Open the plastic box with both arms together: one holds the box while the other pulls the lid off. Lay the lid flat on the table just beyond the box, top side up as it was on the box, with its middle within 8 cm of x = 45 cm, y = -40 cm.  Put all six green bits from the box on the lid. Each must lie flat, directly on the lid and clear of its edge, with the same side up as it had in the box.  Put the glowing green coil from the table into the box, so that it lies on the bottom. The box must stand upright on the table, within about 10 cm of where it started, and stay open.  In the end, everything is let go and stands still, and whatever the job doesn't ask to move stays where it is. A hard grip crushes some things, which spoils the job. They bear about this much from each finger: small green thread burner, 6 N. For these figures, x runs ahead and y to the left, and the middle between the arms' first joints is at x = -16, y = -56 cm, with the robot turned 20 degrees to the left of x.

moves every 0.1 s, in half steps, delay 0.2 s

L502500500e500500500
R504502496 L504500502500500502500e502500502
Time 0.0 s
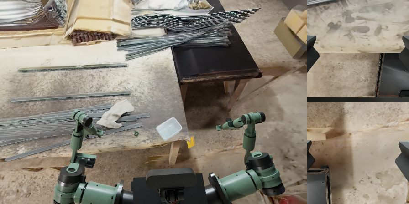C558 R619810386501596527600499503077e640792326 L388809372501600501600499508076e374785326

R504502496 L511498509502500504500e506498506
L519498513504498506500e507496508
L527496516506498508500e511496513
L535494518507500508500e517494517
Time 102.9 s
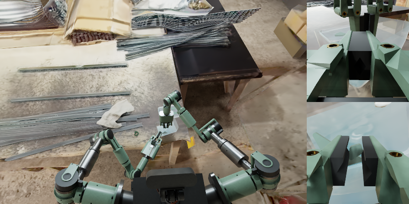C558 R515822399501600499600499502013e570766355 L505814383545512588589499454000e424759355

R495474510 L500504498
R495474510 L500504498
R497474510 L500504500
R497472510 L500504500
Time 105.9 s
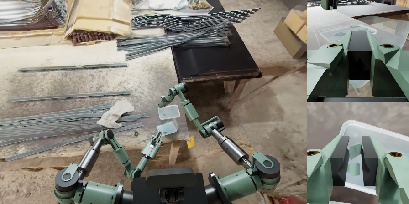C558 R510813439485594530590501543013e570760359 L505814383545512588589499454000e424759355

L500504498
L500504498
L500506498
L500506500
L500504500
L500504498
L500504498
L500504498
L500504498
L500506500
L500506500
L500504498
R500512500 L500504498
R502524500 L500506498
R502528500 L500504498
R502528500500498500500 L500504500
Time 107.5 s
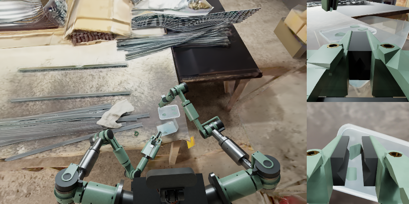C558 R510814441484594531590501543013e571761359 L505814383545512588589499454000e424759355

R502522500 L500506500
R502522500 L500504498
R502526500 L500504498
R502528500 L500504500
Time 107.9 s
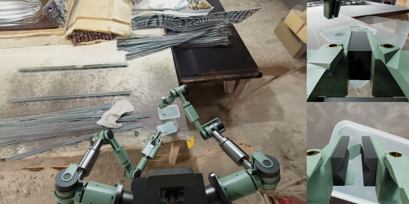C558 R511819441484594531590501544012e572763358 L505814383545512588589499454000e424759355

R502528500500498500500 L500504498
R500522498 L500506498
R500514498 L500506500
R500512500 L500504500
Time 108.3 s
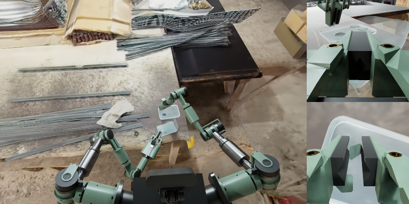C558 R511825441484594531589500545012e572765357 L505814383545512588589499454000e424759355

R500510500 L500504498
R500508500 L500504498
R500504500500500500514 L500504500
R500502500500500500510 L500506498
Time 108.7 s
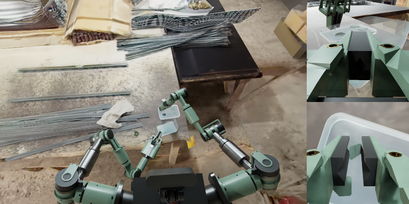C558 R511827441484594531590500545012e573766356 L505814383545512588589499454000e424759355

R500500500500500500507 L500506498
L500504500
L500504500
L500504498
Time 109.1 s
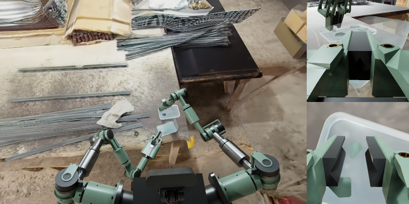C558 R511828441484594531590500545021e573766356 L505814383545512588589499454000e424759355

R500490500 L500504498
R500478500 L500504500
R500474496500500500514 L500506500
R500472494500500500514 L500506498
R498474492500500500511 L500504498
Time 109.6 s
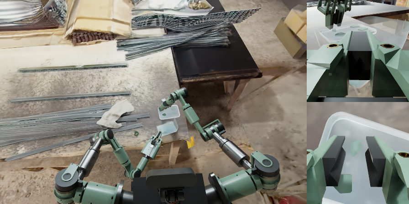C558 R512826440484594531589500545023e573765356 L505814383545512588589499454000e424759355

R498474492 L500504498
R500480494 L500504498
R500480494500500500515 L500504500
R500476492500500500515 L498506500
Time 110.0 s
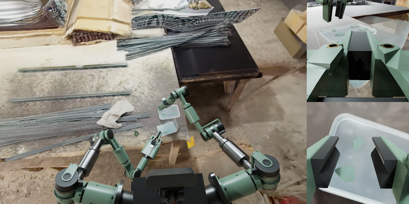C558 R512820439484594531589500545034e572765357 L505814383545512588589499454000e424759355

R498472492500500500511 L498506498
R498472492 L500504498
R500480496 L500504500
R500492498 L500504498
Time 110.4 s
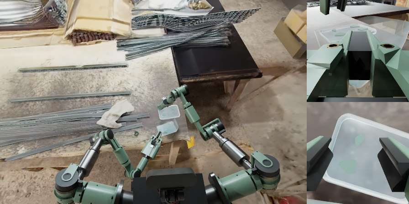C558 R512815437484594531589500545047e572764357 L505814383545512588589499454000e424759355

L500504498
L500504500
L500506500
L500506500
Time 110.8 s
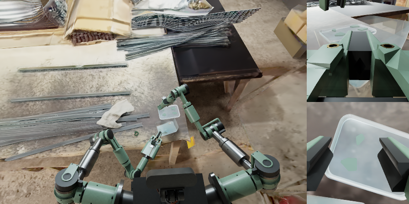C558 R512813437484594531589500545047e572764357 L505814383545512588589499454000e424759355

L500504498
L500504498
L500504498
L500504498
L500504498
L500504500
L500504500
L500506498
R499502484496502500500e496498500 L500506498
R496506440482506497500e488496497 L500504498
R493508389470512492500e478492495 L498504500
R494502361465514486500e472490492 L498504500
R503496358465514482500e471490490 L500504498
R509488380471512484500e477492491 L500504498
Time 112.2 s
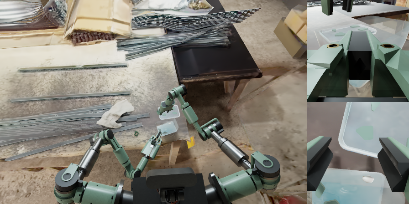C558 R511814420490598516593503538047e569763356 L505814383545512588589499454000e424759355

R509490424483506489500e486496493 L500504500
R504496472494502496500e494498498 L500504500
R500500496 L500506498
L500506498
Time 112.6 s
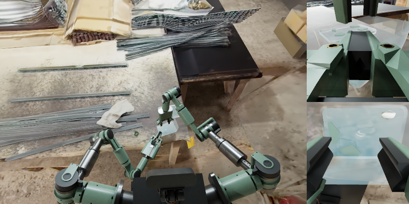C558 R513813399501600499595500530047e565762355 L505814383545512588589499454000e424759355

L500504498
L500504500
L500504500
L500506498
L500506498
L500504500
L500504500
L500504498
L500504498
L500504498
L498506500
R500510494500500500495 L500504500
R503520488500498500495 L500504498
R505524486500498500495 L500506498
R505526486500500500490 L500504500
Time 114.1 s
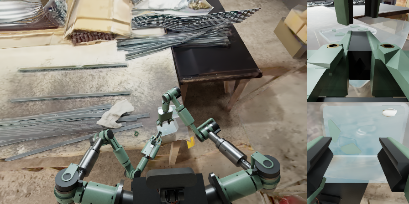C558 R513814398501600499595500530045e565763354 L505814383545512588589499454000e424759355

R503524488500500500490 L500504498
R503524488500498500490 L500504498
R505524486500498500490 L500504500
R505524486500500500495 L500504500
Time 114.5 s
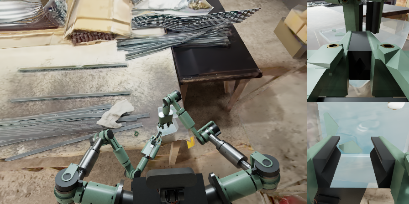C558 R513819395501600499595500531031e566767351 L505814383545512588589499454000e424759355

R503526488500500500490e514514497 L500506498
R503524488500498500490e516512499 L500506498
R502520492498498500495 L500504498
R500520498498500500493 L500504500
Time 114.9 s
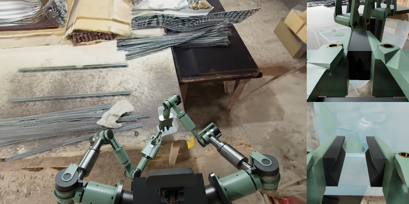C558 R514824392501600499595500532018e568771349 L505814383545512588589499454000e424759355

R500516500500500500494 L498506500
R500512498500500500494 L498506498
R500512500500500500496 L500504498
R500512500
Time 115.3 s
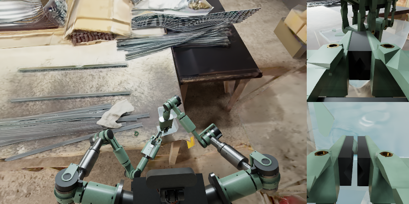C558 R514828392500600499595500532002e570772349 L505814383545512588589499454000e424759355

R500512498 L500504498
R500510500 L500504500
R508506506500500500505e513498513 L500506500
R513502515e517496517 L500504498
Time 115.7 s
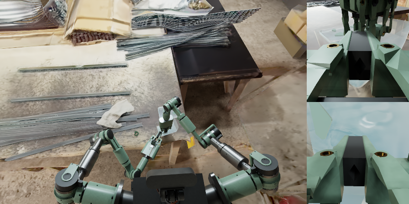C558 R514830392500600499595500532000e570773348 L505814383545512588589499454000e424759355

R517500519 L500504498
R515500517 L500504498
R515502517 L500504498
R515502517 L500504500
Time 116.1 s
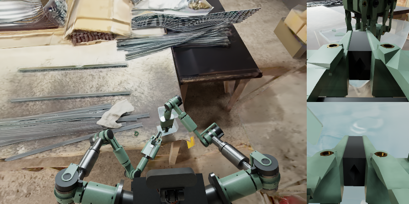C558 R516831395500600499595500532000e573772350 L505814383545512588589499454000e424759355

R515500517 L500504500
R515500517 L500506498
R509500511 L500506498
R504490502 L500504500
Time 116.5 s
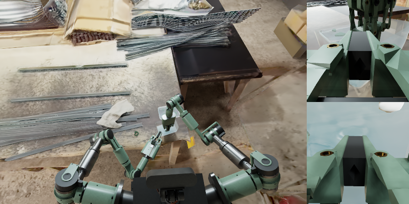C558 R519831398500600499595500532000e574772352 L505814383545512588589499454000e424759355

R502478500 L500504500
R498486496500500500540 L500504498
R494496494500500500540 L500504498
R494500492500500500540 L500504498
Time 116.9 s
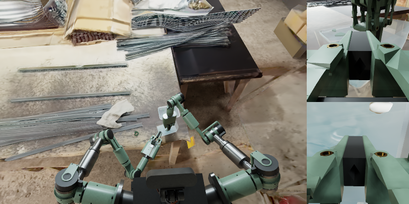C558 R520829399501600499595500532004e575771353 L505814383545512588589499454000e424759355

R494500492500500500523 L500504498
R496500492500500500510 L500506500
R496498492 L498506500
R496500494 L500504498
